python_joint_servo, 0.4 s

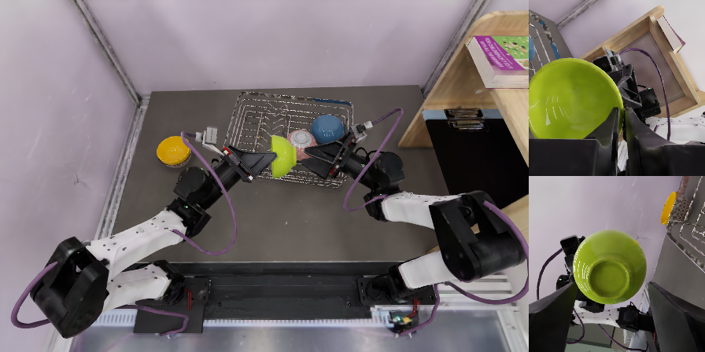R joints 17 86 26 69 -40 85, 303 -69 232, 53 84 13, 21 2 -98, 74. L joints -37 67 28 50 10 -62, 272 27 286, 68 -71 19, -47 -22 86, 5. Camera -110 20 854, 49 3 -87, 0 -100 -4
right.servo_j([0.298, 1.502, 0.458, 1.207, -0.701, 1.492])
right.gripper.move(0.074)
left.servo_j([-0.647, 1.173, 0.493, 0.875, 0.167, -1.077])
left.gripper.move(0.005)

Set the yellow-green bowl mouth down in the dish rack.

right.servo_j([0.358, 1.573, 0.456, 1.340, -0.638, 1.520])
left.gripper.move(0.000)
